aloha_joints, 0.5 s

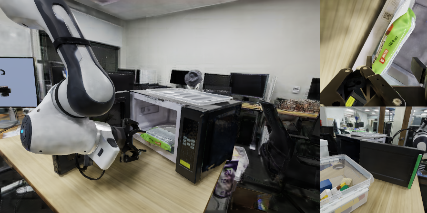R joints 5 19 -33 -146 150 123 -94, 535 -227 102, 92 -8 -37, 37 39 84, 62. Camera 141 -573 363, 79 56 -23, 59 -81 6
[0.080, 0.330, -0.583, -2.540, 2.622, 2.140, -1.634, 0.71]

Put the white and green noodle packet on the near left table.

[-0.026, 0.441, -0.491, -2.498, 2.672, 1.943, -1.247, 0.70]
